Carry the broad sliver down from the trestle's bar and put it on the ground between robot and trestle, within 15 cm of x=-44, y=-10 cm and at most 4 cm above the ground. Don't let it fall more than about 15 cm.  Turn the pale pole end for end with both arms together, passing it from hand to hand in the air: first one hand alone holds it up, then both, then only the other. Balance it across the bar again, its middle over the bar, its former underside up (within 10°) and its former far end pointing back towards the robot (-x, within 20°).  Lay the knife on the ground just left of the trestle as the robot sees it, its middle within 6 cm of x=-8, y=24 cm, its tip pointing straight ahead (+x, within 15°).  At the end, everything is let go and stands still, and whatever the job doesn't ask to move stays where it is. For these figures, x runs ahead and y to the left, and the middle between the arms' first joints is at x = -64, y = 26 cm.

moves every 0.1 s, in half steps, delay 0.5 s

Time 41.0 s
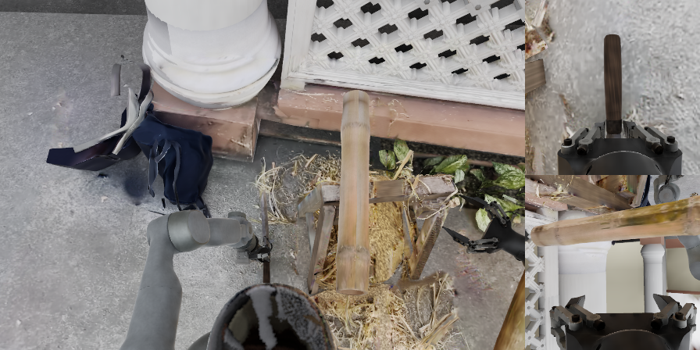C562 R609725345420511559441500419096e638716217 L507881357533594497406533504025e452729330

L494502502
L496502502
hold
hold
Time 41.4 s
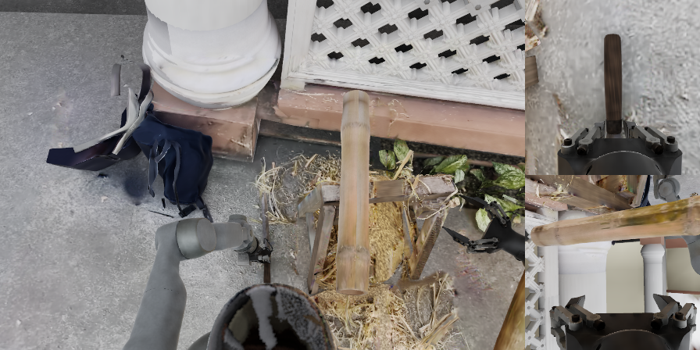C562 R609725345420511559441500419096e638716217 L508886358534594497406534503026e455734328

hold
L500500500500500500526
L500498500500500500526
L500498500500500500522
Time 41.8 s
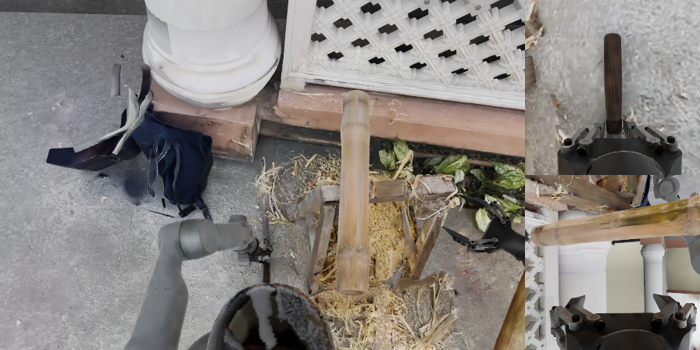C562 R609725345420511559441500419096e638716217 L508886358533594498406533504026e456734328

L500500500500500500507
L492478498
L484454499
L476430499e443434523
L475422489e429428520
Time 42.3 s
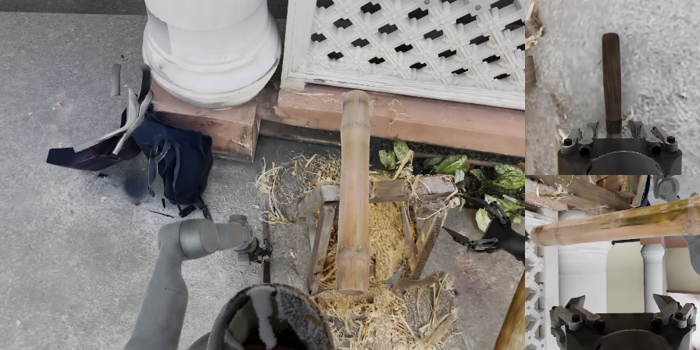C562 R609725345420511559441500419096e638716217 L508886358533594498406533504046e456733328

L477406475
L476396467
L476406465
L478422467e430440494
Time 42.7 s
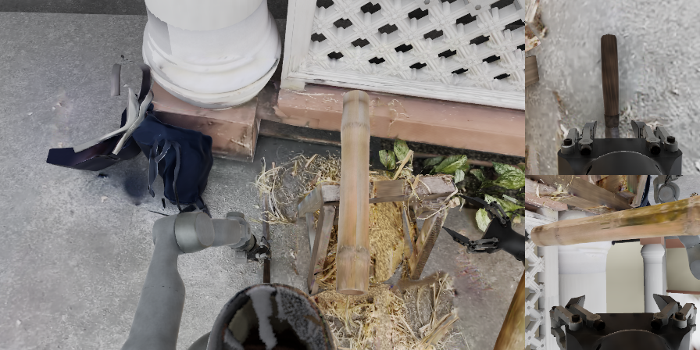C562 R609725345420511559441500419096e638716217 L504880359533595498406533504050e453727331

L487460475e448476493
L503486488
L510498493
L506498498
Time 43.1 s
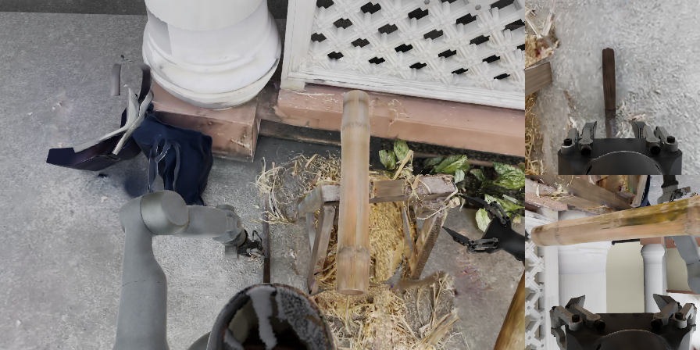C562 R609725345420511559441500419096e638716217 L498861357533594499406533503050e440710334

L506498498
L506500498
L504500498
hold
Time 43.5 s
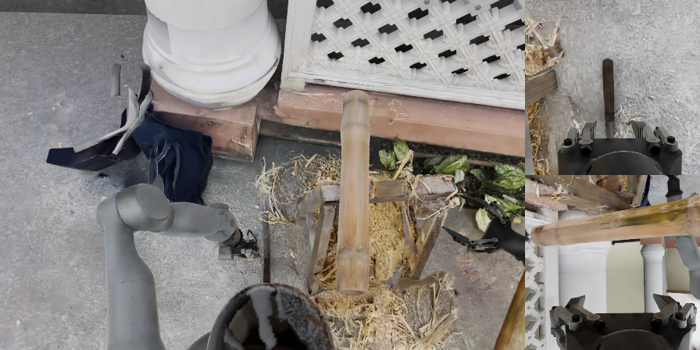C562 R609725345420511559441500419096e638716217 L495854354533594498406533503050e432704333

hold
hold
hold
hold
hold
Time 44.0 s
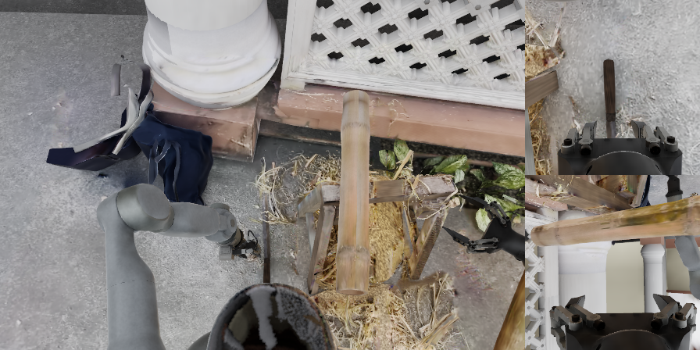C562 R609725345420511559441500419096e638716217 L496854354533594498406533504050e432704333

hold
hold
hold
hold
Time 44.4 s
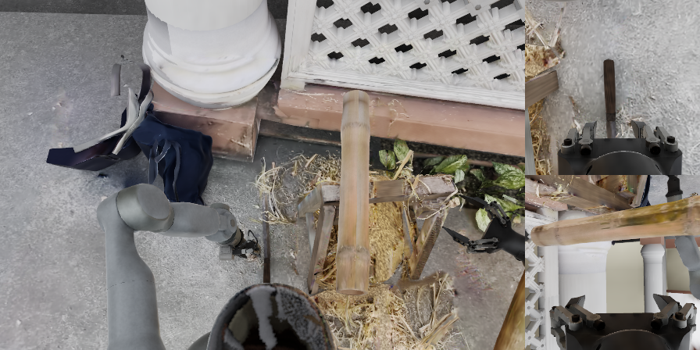C562 R609725345420511559441500419096e638716217 L496854354533594498406533504050e432704333

hold
hold
hold
hold
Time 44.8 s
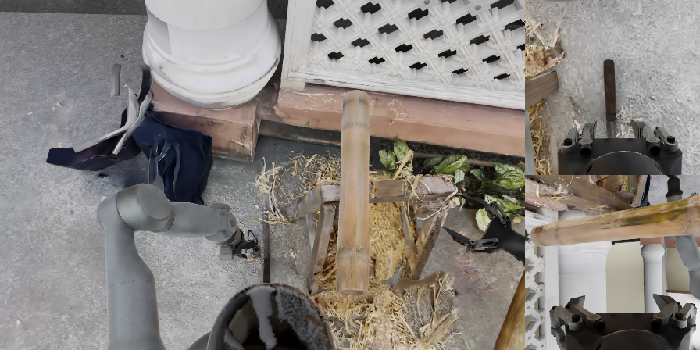C562 R609725345420511559441500419096e638716217 L496854354533594498406533504050e432704333

done
